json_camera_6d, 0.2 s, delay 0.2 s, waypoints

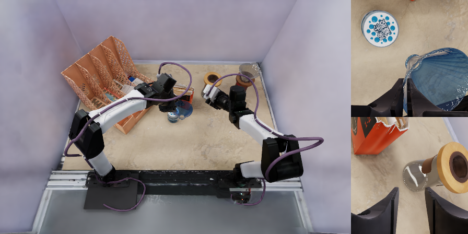R 177 -104 968, -58 -44 69, 49 -86 -13, 33. L -7 -39 914, 34 3 94, 93 -16 -33, 5. Camera 955, 1 -49 -87
{"right": {"position": [0.177, -0.104, 0.968], "rotation": [-0.651, -0.267, -0.711, 0.494, -0.859, -0.130], "gripper": 0.033}, "left": {"position": [-0.007, -0.039, 0.914], "rotation": [-0.142, -0.987, 0.079, 0.929, -0.160, -0.335], "gripper": 0.005}}

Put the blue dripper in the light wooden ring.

{"right": {"position": [0.155, -0.103, 0.939], "rotation": [-0.509, -0.620, -0.597, 0.702, -0.700, 0.128], "gripper": 0.033}, "left": {"position": [-0.001, -0.045, 0.919], "rotation": [-0.170, -0.983, 0.071, 0.929, -0.184, -0.322], "gripper": 0.000}}
